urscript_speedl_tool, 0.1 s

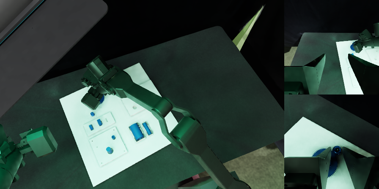R -212 724 377, -56 77 30, 49 1 87, 24. L -314 475 115, -27 66 70, 93 -1 36, 50. Camera 757, -2 90 43, 100 2 0

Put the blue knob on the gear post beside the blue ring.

speedl(in_tool([0.019, -0.001, -0.030, 0.00, 0.00, 0.00]), a=5) # right
rq_move(173) # right
speedl(in_tool([0.000, 0.000, 0.000, 0.00, 0.00, 0.00]), a=5) # left
rq_move(107) # left
